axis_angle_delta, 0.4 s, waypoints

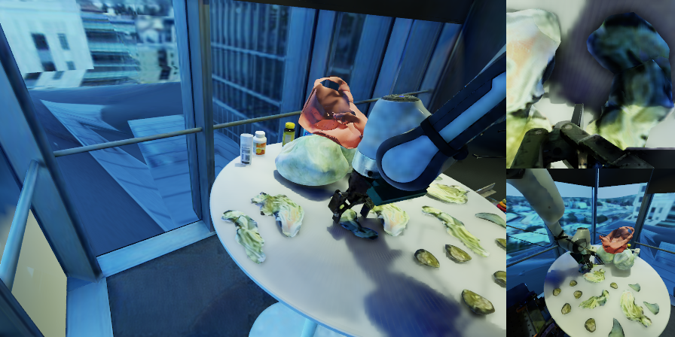R 612 32 4, 10 -3 -99, 24 97 0, 88. Camera 312 557 444, 73 -48 -48, -53 -85 5

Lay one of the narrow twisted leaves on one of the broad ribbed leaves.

position: 0.2 -0.1 -0.3; rotation: -0.73 -0.67 -0.09 0.2; gripper: 8.8
